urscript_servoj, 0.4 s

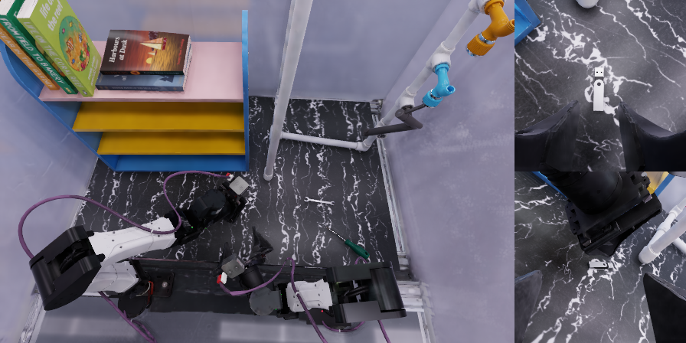R joints 98 91 21 70 71 -27, 126 -2 138, 89 46 0, 41 -80 44, 96. L joints -52 83 37 14 -8 -5, 256 12 83, 63 -58 -52, -67 -74 1, 39. Camera -28 -41 903, 44 0 -90, 4 -100 2
servoj([1.7113, 1.5882, 0.3686, 1.2263, 1.2334, -0.4677]) # right
rq_move(8) # right
servoj([-0.9012, 1.4436, 0.6379, 0.2495, -0.1376, -0.0951]) # left
rq_move(155) # left

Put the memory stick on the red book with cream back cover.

rq_move(7) # right
servoj([-0.8959, 1.5116, 0.6314, 0.3246, -0.1356, -0.0911]) # left
rq_move(156) # left
